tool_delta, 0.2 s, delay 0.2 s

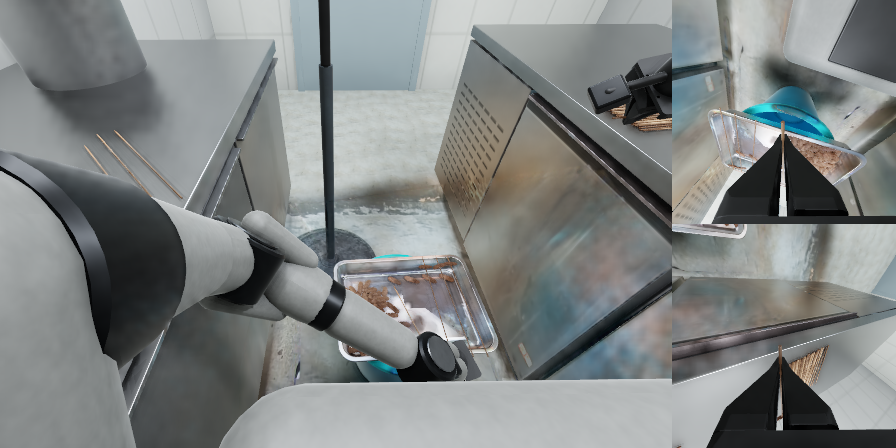R 521 246 502, 21 86 46, -9 -45 89, 1. L 209 645 208, 17 97 18, -94 21 -26, 2. Base. Camera 1094, 0 71 70, 100 0 0

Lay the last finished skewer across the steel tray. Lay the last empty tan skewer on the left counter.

R505498499500502498499 L496503497499499499498 B500500500
